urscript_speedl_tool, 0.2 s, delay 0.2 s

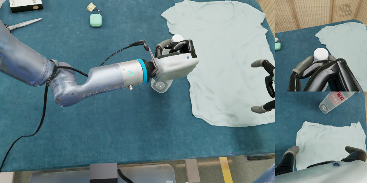R 371 539 341, -42 81 41, -4 -46 89, 100, tips -5 72 141, -10 161 142, -27 84 109, -35 82 78, -49 87 64. L 156 498 437, 16 52 84, 98 1 -19, 28, tips 22 89 119, 45 116 141, 49 71 97, 49 79 70, 61 81 55. Camera 722, 9 86 50, 99 -11 0

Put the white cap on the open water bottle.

speedl(in_tool([0.000, 0.000, 0.000, 0.00, 0.00, 0.00]), a=5) # right
rq_move(0) # right
set_thumb([0.000, 0.000, 0.000]) # right
set_index([0.000, 0.000, 0.000]) # right
set_middle([0.000, 0.000, 0.000]) # right
set_ring([0.000, 0.000, 0.000]) # right
set_little([0.000, 0.000, 0.000]) # right
speedl(in_tool([0.018, -0.003, -0.060, 0.01, 0.01, 0.00]), a=5) # left
rq_move(119) # left
set_thumb([0.009, -0.014, 0.023]) # left
set_index([-0.003, 0.045, 0.012]) # left
set_middle([0.000, 0.000, 0.000]) # left
set_ring([0.000, 0.000, 0.000]) # left
set_little([0.000, 0.000, 0.000]) # left
